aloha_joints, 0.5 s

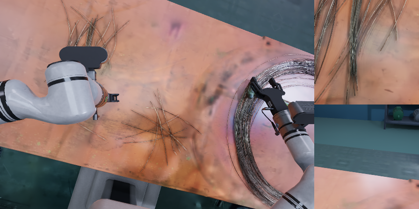R joints 20 117 -51 -74 -135 -59 128, 516 -326 124, 77 21 -60, 27 -96 1, 62. L joints -49 -88 129 91 115 85 -257, 308 156 82, 3 -6 -100, 32 -95 6, 13. Camera 295 80 709, 7 -14 -99, 28 -95 15
[-0.857, -1.532, 2.251, 1.592, 2.011, 1.490, -4.491, 0.21, 0.347, 2.048, -0.892, -1.287, -2.355, -1.036, 2.229, 1.00]

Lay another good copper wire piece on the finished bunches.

[-1.037, -1.899, 2.303, 1.635, 2.191, 1.598, -5.002, 0.21, 0.347, 2.048, -0.892, -1.287, -2.355, -1.036, 2.229, 1.00]
